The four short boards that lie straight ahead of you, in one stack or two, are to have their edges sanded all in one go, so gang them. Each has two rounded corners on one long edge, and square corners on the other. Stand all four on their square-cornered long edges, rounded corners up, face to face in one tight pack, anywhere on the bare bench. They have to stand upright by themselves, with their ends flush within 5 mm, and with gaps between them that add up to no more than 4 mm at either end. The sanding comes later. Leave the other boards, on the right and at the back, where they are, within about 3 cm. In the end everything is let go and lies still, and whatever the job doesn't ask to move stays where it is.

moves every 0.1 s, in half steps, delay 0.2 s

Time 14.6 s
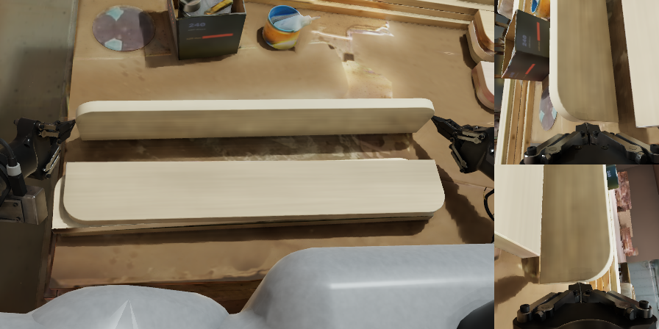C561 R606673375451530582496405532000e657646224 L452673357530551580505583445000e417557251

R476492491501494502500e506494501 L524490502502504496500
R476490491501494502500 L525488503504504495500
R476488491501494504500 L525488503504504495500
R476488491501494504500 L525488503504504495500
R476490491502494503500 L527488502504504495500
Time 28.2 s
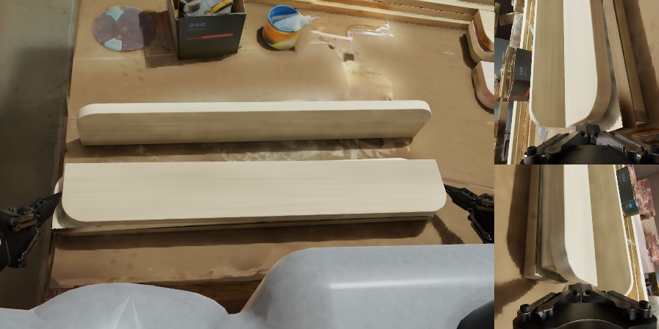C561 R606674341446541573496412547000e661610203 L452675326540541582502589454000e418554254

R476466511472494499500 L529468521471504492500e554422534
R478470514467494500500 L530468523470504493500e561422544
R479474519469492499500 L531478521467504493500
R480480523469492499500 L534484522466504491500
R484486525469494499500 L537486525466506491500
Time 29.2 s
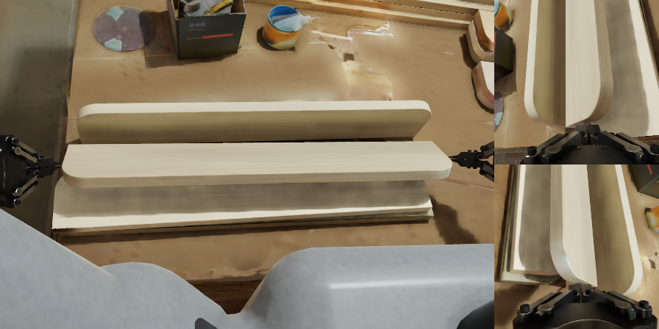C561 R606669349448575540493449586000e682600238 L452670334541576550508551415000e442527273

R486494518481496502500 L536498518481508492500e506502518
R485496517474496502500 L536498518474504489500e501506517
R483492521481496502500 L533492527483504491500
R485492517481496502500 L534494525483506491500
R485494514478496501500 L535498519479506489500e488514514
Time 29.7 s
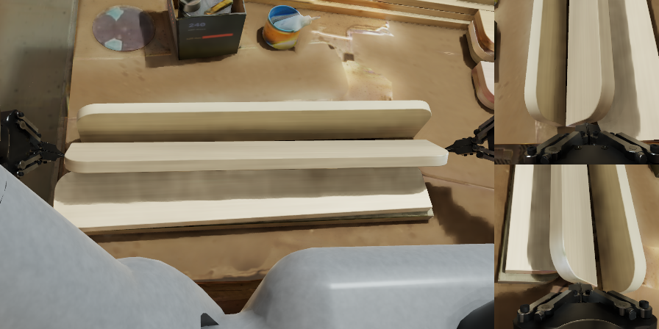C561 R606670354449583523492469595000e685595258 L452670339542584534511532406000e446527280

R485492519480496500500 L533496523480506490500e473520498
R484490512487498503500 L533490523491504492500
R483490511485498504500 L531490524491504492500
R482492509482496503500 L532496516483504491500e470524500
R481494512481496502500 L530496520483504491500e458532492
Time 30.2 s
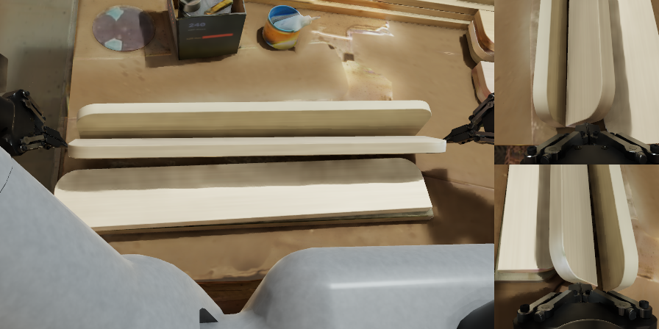C561 R606671358451587508491486599000e684591273 L452671342544588519512515402000e444530284

R485496504484498502500 L534490525492504489500
R484494505484498502500 L533490523491504492500
R482494503482496503500 L531494517486504491500e480526513
R482494506482496503500 L531494517484504492500e476532511
R484494505482498503500 L533492523490502490500
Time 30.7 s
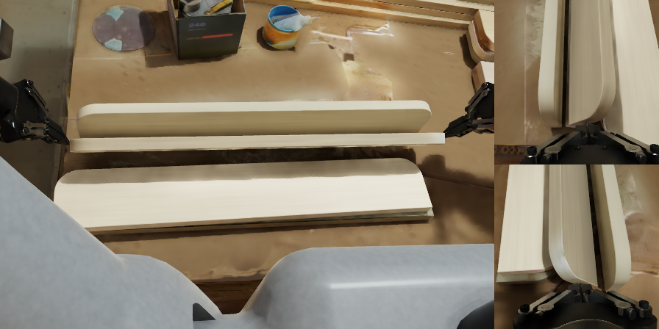C561 R606671361452588495491501600000e682588285 L452672344546589505513499401000e440535287

R482494503482498503500 L531492521488502491500
R481492505482498503500 L529494518486502491500
R482492506481498502500 L530494520486504491500
R480492507481498502500 L530494520486504491500
R481492505488498504500e478478537 L531494517494502492500
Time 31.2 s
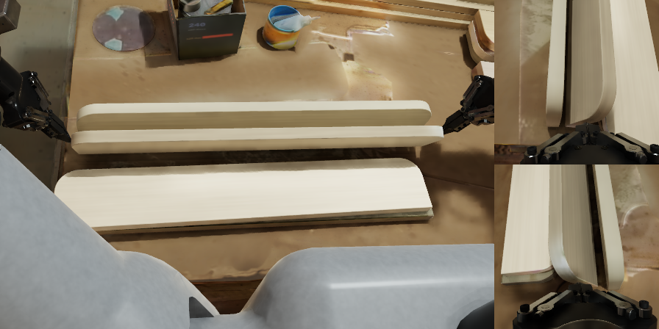C561 R606672362454587481491517598000e677585297 L453673345548587491513483402000e438541293

R480494503486498505500e475476539 L529496515491502492500e499522521
R481490505482498503500 L529494515484502489500
R480492510478498501500 L530496520483502491500
R480492507485500504500 L529496518488502491500
R481492505494500505500 L529494515497502492500
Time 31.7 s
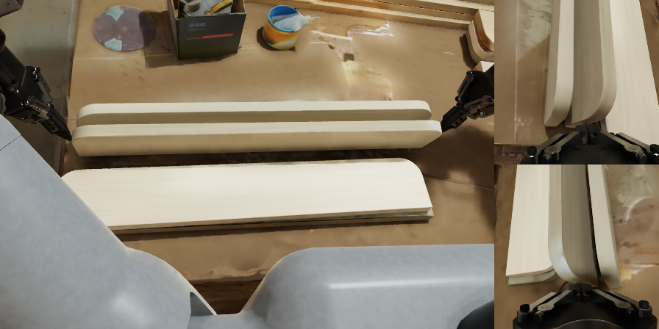C561 R606673363455583468491532594000e672582307 L453674346549584479513469406000e439547301

R480488500498498507500e492486509 L530492513502502493500
R479488499e492484509 L528490511502502493500
R478486501 L528490511502502493500
R478486501 L529490508502502493500
R478486501 L529490508502502493500
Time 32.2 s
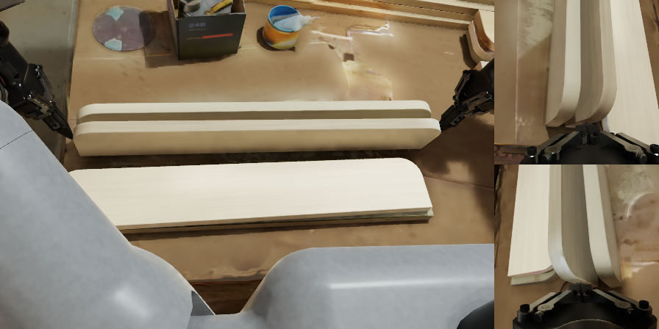C561 R606674364455582464491536593000e668580312 L453674348550583475513465407000e440550305

R478486501 L529490508502502493500
R478486501 L529490508502502493500
R478486501 L529490508502502493500
R478486501 L529490508502502493500
R478486501 L529490508502502493500
R478486501 L529490508502502493500
R478486501 L529490508502502493500
R479486509 L530488513502502493500
R478486514 L531488517502500493500
R478488517 L530488520502500493500
R477488513e482480519 L528488517502502493500
R478490511e479476519 L528490517502502493500
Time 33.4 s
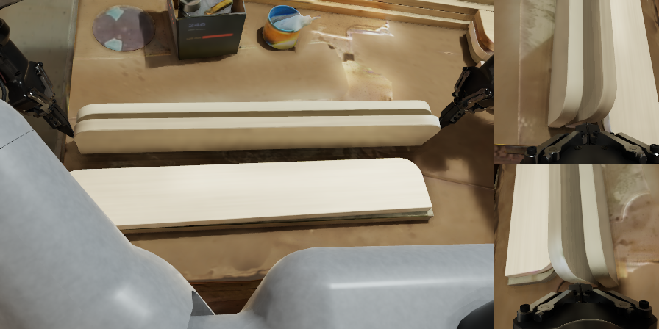C561 R606674366455582464491536593000e667580313 L453674349550583475513465407000e440550305

R480490513 L531494517502502493500
R481492515 L531494517502502493500
R479494509 L529496515504502492500
R480496503 L530498513504502492500
R478496501e486480511 L528498511504502495500
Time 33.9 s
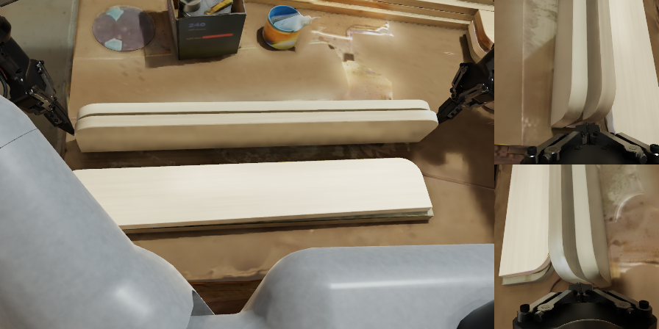C561 R606674368455582464491536593000e664578316 L453674350550583475513464408000e440551306

R478496501e483476513 L528498511504502495500
R482494503 L527500509502502493500
R482496503 L526502508502502493500
R481494502 L524498509502502493500
R482494503 L521494511502502493500
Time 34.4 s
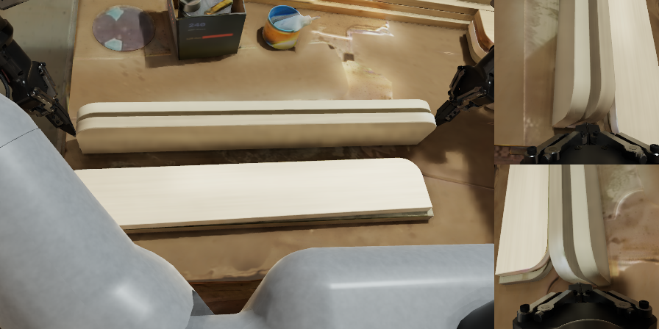C561 R606676368455582463491536593000e662575318 L453676350550583475513464407000e440552307

R485494507e483482513 L518494514502500493500
R486496508e479480516 L518496514504500495500
R487496510 L517496515504502495500
R488496511 L517496515504502495500
R488496507 L517496512
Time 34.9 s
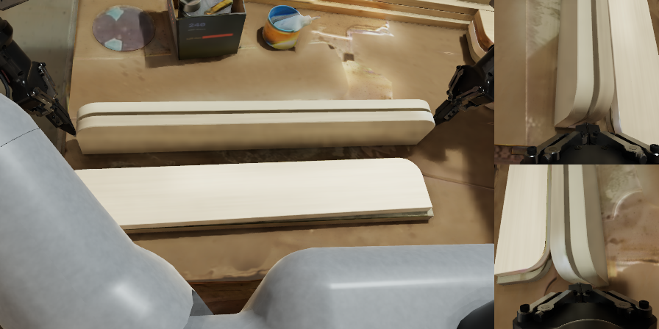C561 R606677369455581463490537593000e660573320 L453677351550583475513465407000e440553308

R488496504 L517494509
R488494504 L518494507
R488494504 L518494507
R488494504 L518494507
R488494504 L518494507
R488494504 L518494507
R488494504 L518494507
R488494504 L518494507
R488494504 L518494507
R488494504 L518494507
R488494504 L518494507
R488494504 L518494507
R491496504 L513496507
R494498505 L510496507
R498498507 L505496506
R502498506e489488506 L499496506
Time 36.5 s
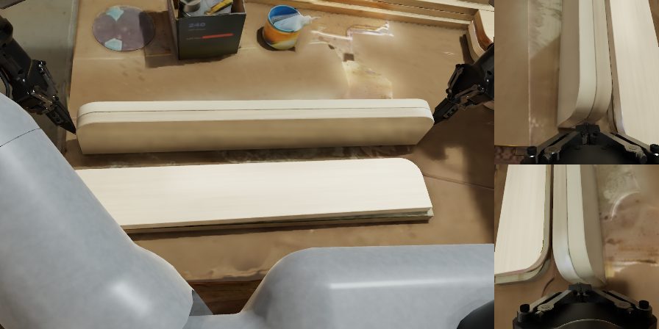C561 R606677370454581463490537593000e659573321 L453677352551583475512465407000e440554308

R512496506e491484504 L490494503
R524494505 L482494496
R521488494 L483494485
R511484484500500497500 L489496476
R503484478e503470485 L494494472498500501500
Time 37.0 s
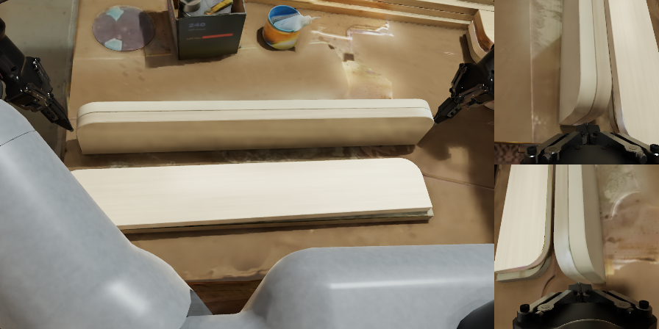C561 R608676370453580463489536593000e658571321 L451676352552582476511466407000e439555307

R502490486e495474494 L498496481
R502492483499498496500 L498496481
R500492477 L496496475501502502500
R499490473 L494496469
R501492472500500497500 L496494468500502500500
